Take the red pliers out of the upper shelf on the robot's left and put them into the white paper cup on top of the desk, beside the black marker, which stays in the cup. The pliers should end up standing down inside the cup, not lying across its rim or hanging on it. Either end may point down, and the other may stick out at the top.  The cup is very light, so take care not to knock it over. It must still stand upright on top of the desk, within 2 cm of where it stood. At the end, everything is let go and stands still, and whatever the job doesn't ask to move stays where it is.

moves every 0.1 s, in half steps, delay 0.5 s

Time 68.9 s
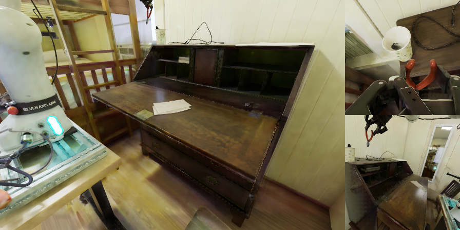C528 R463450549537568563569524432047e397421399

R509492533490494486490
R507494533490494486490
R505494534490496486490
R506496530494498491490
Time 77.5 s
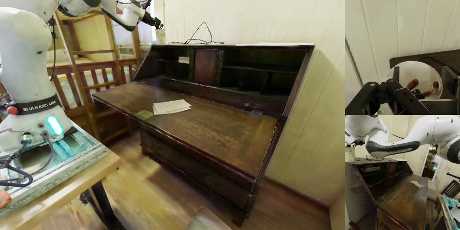C528 R479475587573538557562500421063e402458437

R461446448490502503500
R477480459488502503500
R491504467488502503500
R497516474490502503500
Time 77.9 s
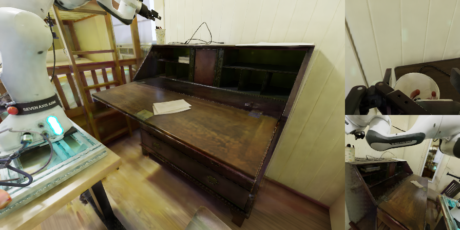C528 R474462585573535559563502422086e400453434

R498514478490502503500
R497510480492502500500
R495502483492502500500
R494500487
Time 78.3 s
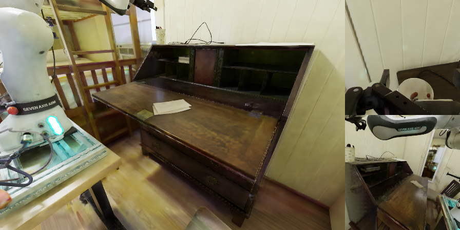C528 R468451581573535559562503422088e396445430

R495498491
R499500496
hold
R503504503
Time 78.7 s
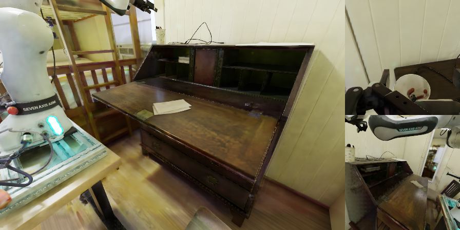C528 R469453580573537558562501422088e396444429

R503502503
R503500503
R503500503
R503500503
